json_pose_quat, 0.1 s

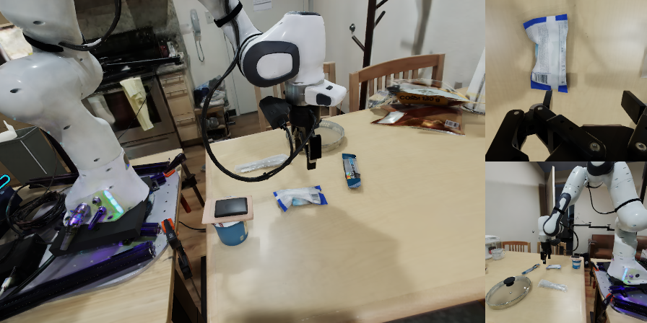R 513 -53 89, -3 -1 -100, 3 100 -1, 88. Camera 316 -581 475, 5 84 -54, 97 -17 -17
{"arm": {"position": [0.513, -0.053, 0.089], "rotation": [0.014, -0.016, -1.000, 0.003], "gripper": 0.088}}

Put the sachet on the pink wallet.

{"arm": {"position": [0.503, -0.083, 0.084], "rotation": [-0.003, -0.016, -1.000, -0.003]}}
